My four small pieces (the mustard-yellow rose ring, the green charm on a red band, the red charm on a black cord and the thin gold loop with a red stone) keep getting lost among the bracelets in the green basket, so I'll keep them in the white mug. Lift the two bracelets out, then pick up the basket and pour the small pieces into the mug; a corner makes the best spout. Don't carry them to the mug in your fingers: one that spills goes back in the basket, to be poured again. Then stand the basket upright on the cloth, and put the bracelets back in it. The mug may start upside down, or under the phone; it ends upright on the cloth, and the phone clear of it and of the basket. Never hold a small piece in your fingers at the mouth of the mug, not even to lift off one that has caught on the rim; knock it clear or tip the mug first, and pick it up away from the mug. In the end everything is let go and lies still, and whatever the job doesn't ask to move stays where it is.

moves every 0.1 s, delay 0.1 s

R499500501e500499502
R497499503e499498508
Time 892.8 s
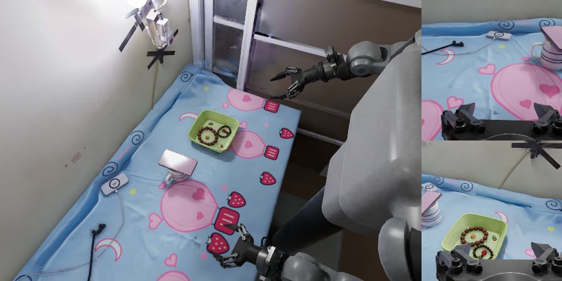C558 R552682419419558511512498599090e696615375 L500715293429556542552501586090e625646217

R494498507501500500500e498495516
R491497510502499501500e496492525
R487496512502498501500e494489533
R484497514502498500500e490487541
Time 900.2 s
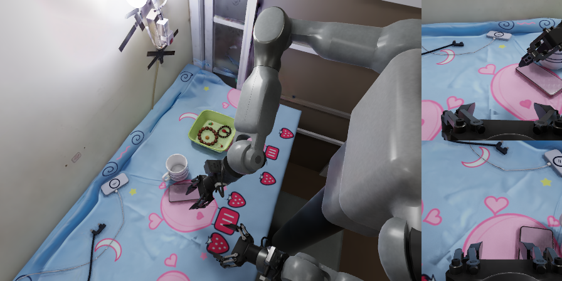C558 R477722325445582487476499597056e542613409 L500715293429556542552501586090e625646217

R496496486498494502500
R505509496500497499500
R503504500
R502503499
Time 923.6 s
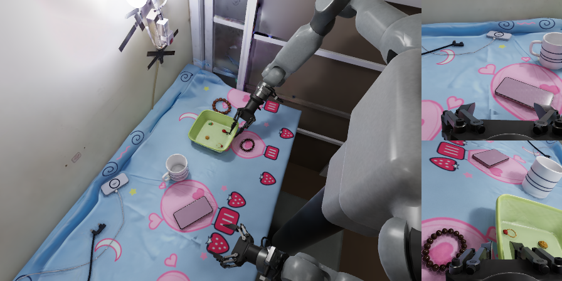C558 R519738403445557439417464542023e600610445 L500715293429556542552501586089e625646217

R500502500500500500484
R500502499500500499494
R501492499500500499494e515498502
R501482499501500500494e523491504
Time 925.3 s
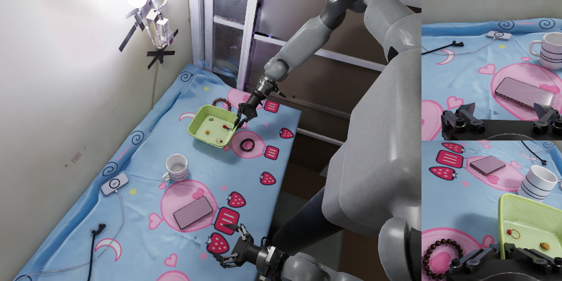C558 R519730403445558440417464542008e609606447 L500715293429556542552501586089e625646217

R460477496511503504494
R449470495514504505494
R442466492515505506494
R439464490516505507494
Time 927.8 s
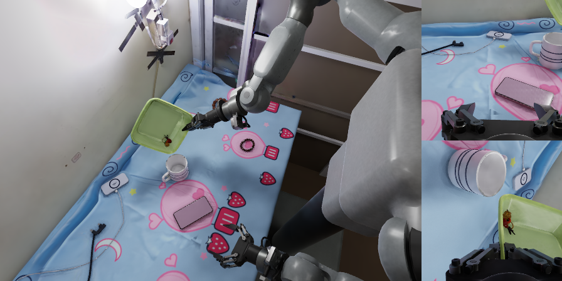C558 R468704388419559500444424466008e573597438 L500715293429556542552501586089e625646217

R503505490510494505494
R503504495511496506494
R505504505511498507494e551564508
R508508507511498507494e537545501
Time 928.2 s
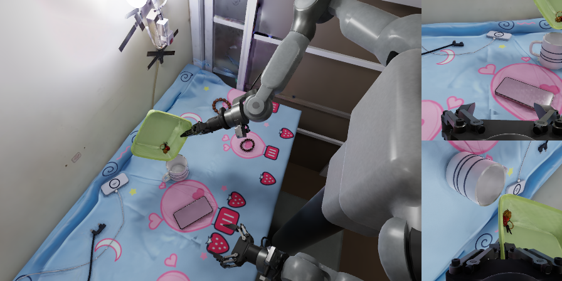C558 R468703381414551499457427448008e580611440 L500715293429556542552501586089e625646217

R507509500510496506494
R506508497510495506494
R504505497511495507494e517524496
R505505497510495508494e518524495
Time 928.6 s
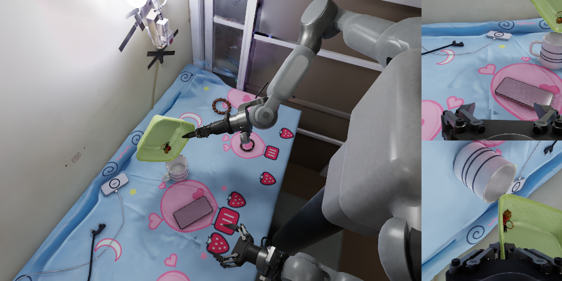C558 R469703380409541500469432433008e589624439 L500715293429556542552501586089e625646217

R506507497509495507494
R507507498510495507494
R505504498510494509494e518520494
R505505499509495508494
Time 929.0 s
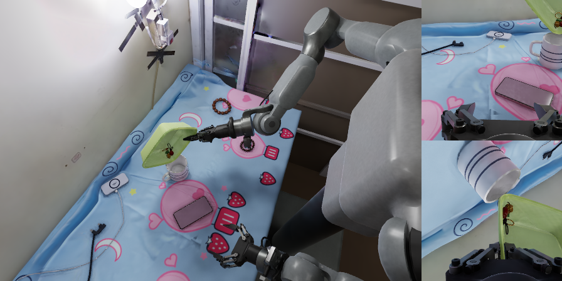C558 R470703377404529497484440422008e595632437 L500715293429556542552501586089e625646217

R506508500508496506494
R504505501504498503494
R502504501
hold
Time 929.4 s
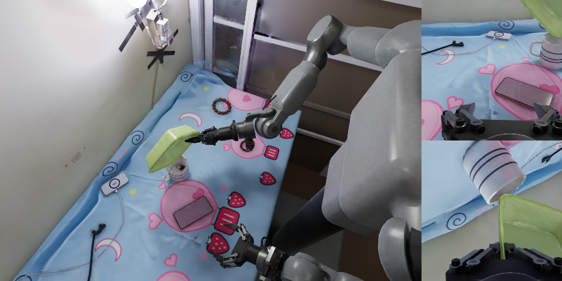C558 R471705377403523494493446416008e599636436 L500715293429556542552501586089e625646217

hold
hold
hold
hold
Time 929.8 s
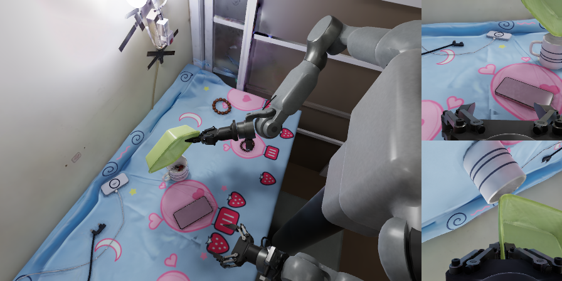C558 R471705377403523494492446416008e599636436 L500715293429556542552501586089e625646217

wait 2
R498497504494504494494
R497493507489508489494
R495485508484510487494
R495486511480511486494e515498503
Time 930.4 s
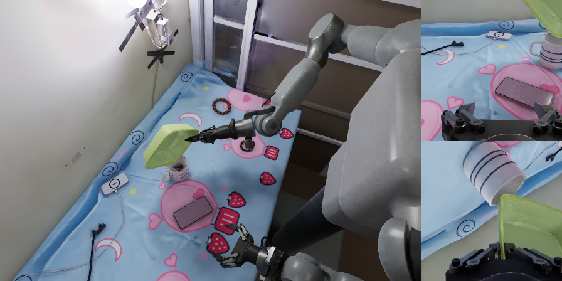C558 R471705379406534498479439424008e600635436 L500715293429556542552501586089e625646217

R496487513479512487494e517502502
R499490516478514487494
R501494514477513487494
R499493515477512488494
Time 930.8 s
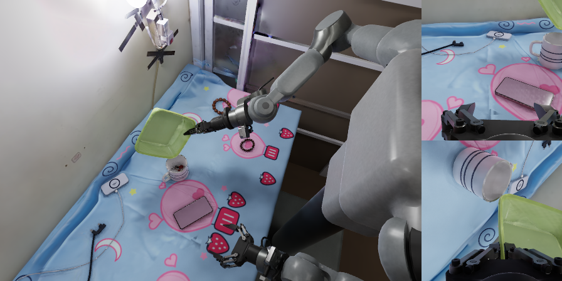C558 R470703384415553501453425453008e604634437 L500715293429556542552501586089e625646217

R501494518478512489494
R501495521478513489494
R503498524477513490494
R504498527477513492494
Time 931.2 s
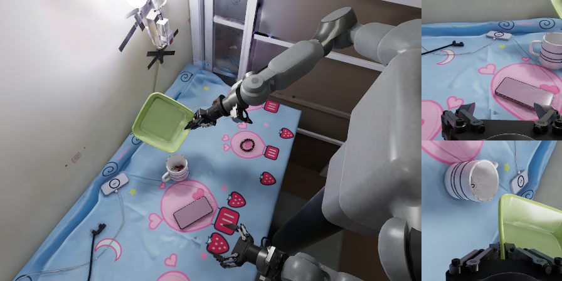C558 R471702389425566494435425489008e607632439 L500715293429556542552501586089e625646217

R512503528477512493494
R519508527478510493494
R532517525479505492494
R540522521480502493494
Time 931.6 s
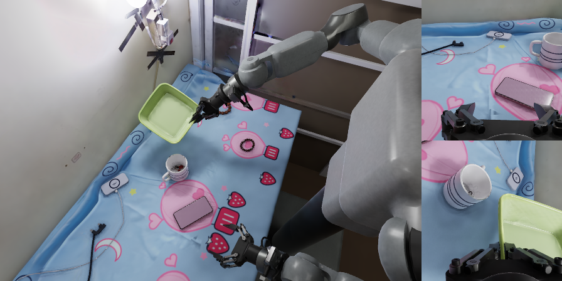C558 R477704396431569479428435524008e615630440 L500715293429556542552501586089e625646217

R550530520481499493494
R556535516481496493494
R561539517481495493494
R563541515481495493494
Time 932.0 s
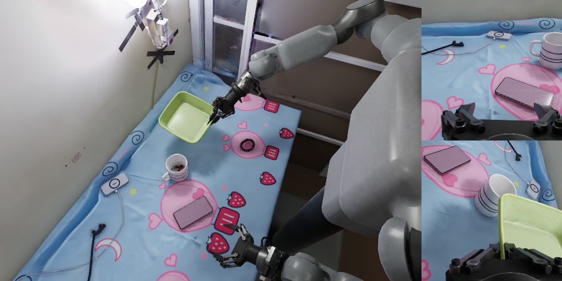C558 R495714399437564455422450538008e626624441 L500715293429556542552501586089e625646217

R562545513485496493494
R558545511490497494494
R536540506495499497494e498508497
R517537501e492513496
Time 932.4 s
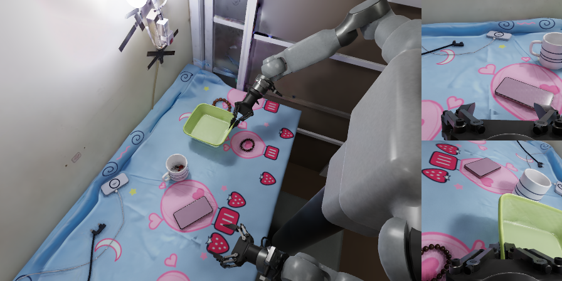C558 R517730403444557440417463542008e629625440 L500715293429556542552501586089e625646217

R504523497
R500514498
R499505499500499500524
R501503499500499499524
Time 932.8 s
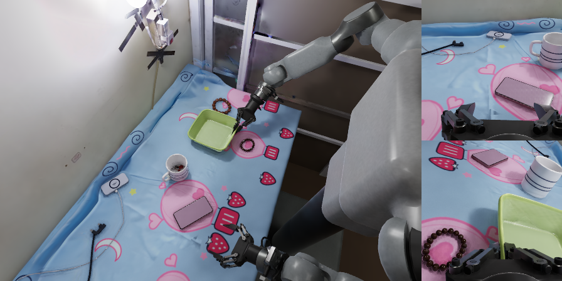C558 R519738403444557439417464542009e627629439 L500715293429556542552501586089e625646217

R501500500500500500519
R500500500500500500505
hold
R502501499
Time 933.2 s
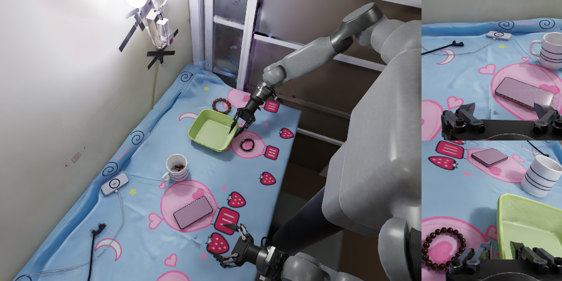C558 R519738403445557439417464542030e627629439 L500715293429556542552501586089e625646217

hold
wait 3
R507487506
R515474512
R516467526501505495500
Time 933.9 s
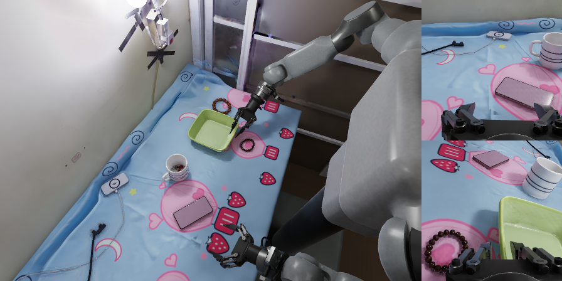C558 R521736403445557439417464542030e628626440 L500715293429556542552501586089e625646217

R513467536502511491500
R503478544503517486500
R497491549503521482500
R491498548503522482500
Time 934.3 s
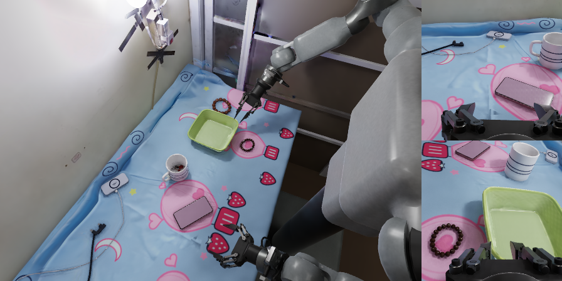C558 R525728418445568451421478558030e634614443 L500715293429556542552501586089e625646217

R489502548503522482500
R489509543503522483500
R487514539503522484500
R489515526501516488500
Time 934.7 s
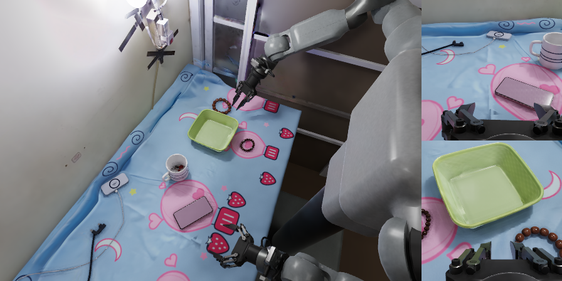C558 R524732438454584472441495580030e633613443 L500715293429556542552501586089e625646217

R488511517500511492500
R493507508500506496500
R494501501
R498499500
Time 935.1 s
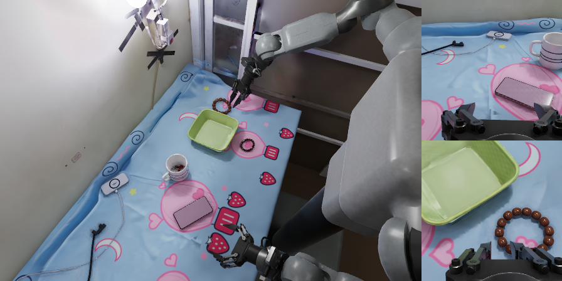C558 R522736444460589478452500588030e628618443 L500715293429556542552501586089e625646217

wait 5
R493510496
R487519492500502500500
R485524488
R489525488
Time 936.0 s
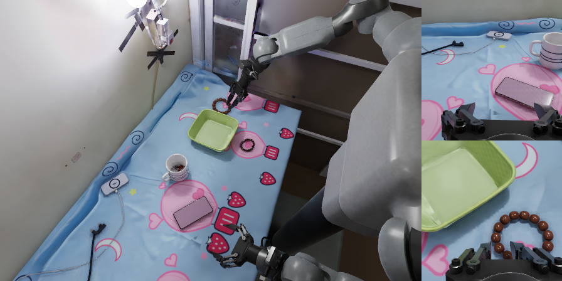C558 R518740443459589480454499589030e625621442 L500715293429556542552501586089e625646217

R494519493
R496512495
R498506498500499500470
R500503498500499500470
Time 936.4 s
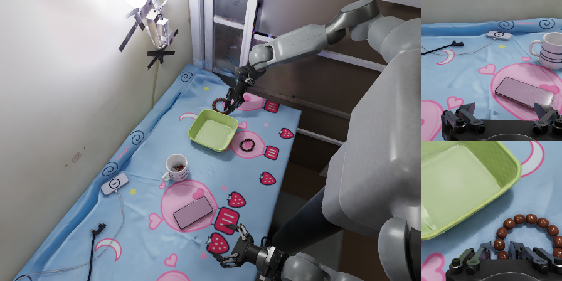C558 R515746441459589479454499589025e622626441 L500715293429556542552501586089e625646217

R500502499500500500481
R500502499500500500488
R501492499500500500488
R501483499500500499488
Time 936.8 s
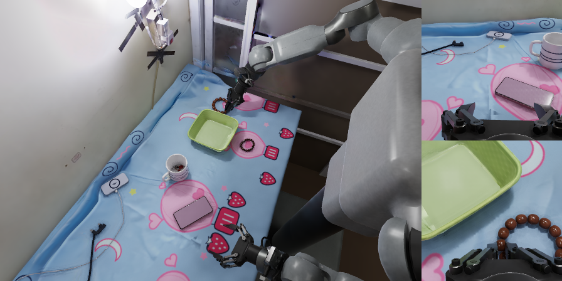C558 R515746441459589479454499589013e622626441 L500715293429556542552501586089e625646217

R501470501
R499460502
R499463503
R499470503e507478506
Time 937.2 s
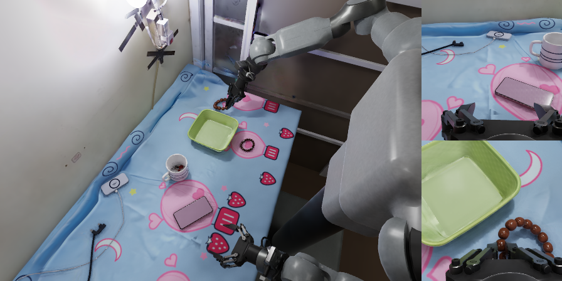C558 R515735440460589479454500589013e624621443 L500715293429556542552501586089e625646217

R500484502e503485504
R501493503
R502499502
hold
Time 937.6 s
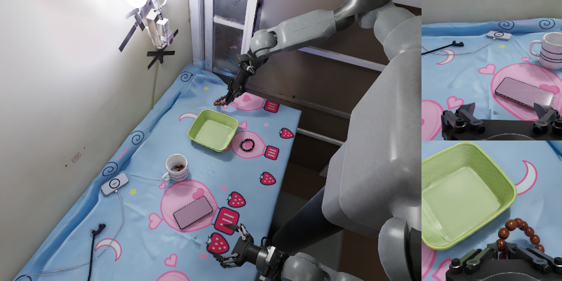C558 R515729441460589479453500589013e626616444 L500715293429556542552501586089e625646217

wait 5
R500486500
R500472501
R496460496
R493456490
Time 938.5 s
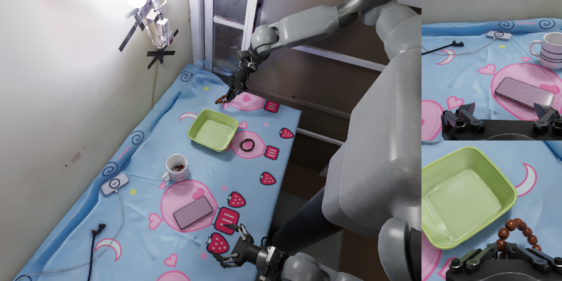C558 R516723440460589479454500589013e627614444 L500715293429556542552501586089e625646217

R487469470
R481483455
R478494440e483507501
R475497433e475508502
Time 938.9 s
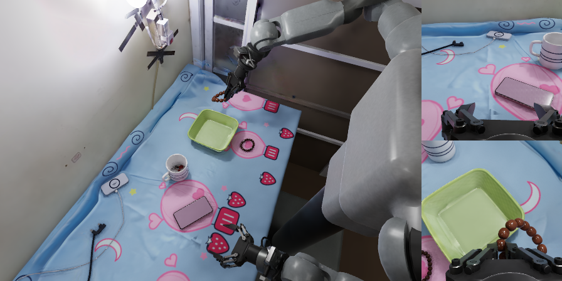C558 R511713429460590481455499589013e627612445 L500715293429556542552501586089e625646217

R479509442
R482519451
R490539469
R495552480
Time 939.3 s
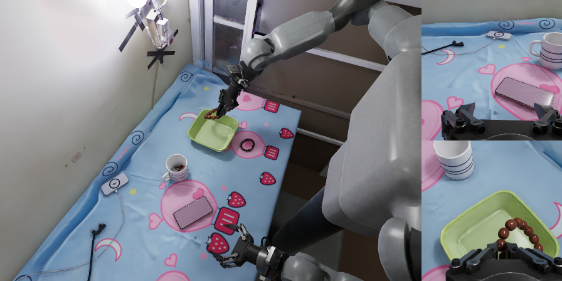C558 R503718410459589480454499589013e617616445 L500715293429556542552501586089e625646217

R500554492
R502548493e481512496
R500539495e482506497
R500532498
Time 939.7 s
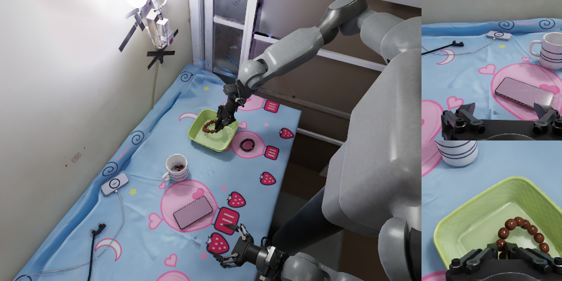C558 R503737407459589479454500589013e611623443 L500715293429556542552501586089e625646217

R498521499
R499515498
R500508498500500500514
R500503498500500500514e495496501
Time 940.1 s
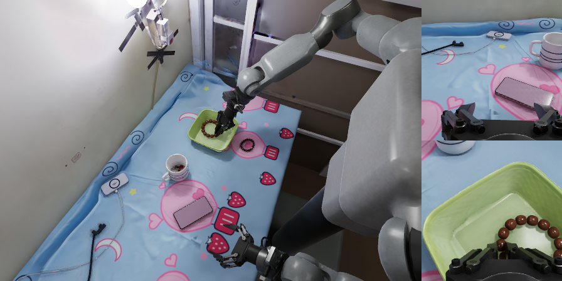C558 R502744407460589480454499589014e607625442 L500715293429556542552501586089e625646217

R500501498500499500512e495495502
hold
R498499499
hold
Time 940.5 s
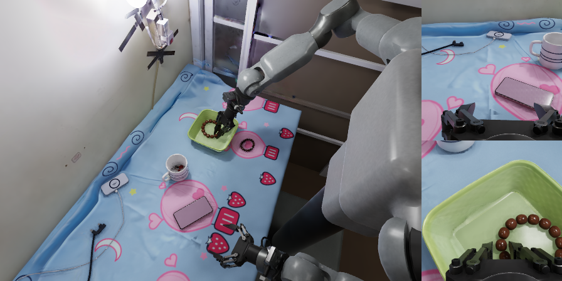C558 R503745407460589480453499589026e606624442 L500715293429556542552501586089e625646217

hold
R502488500
R505475502
R508458506
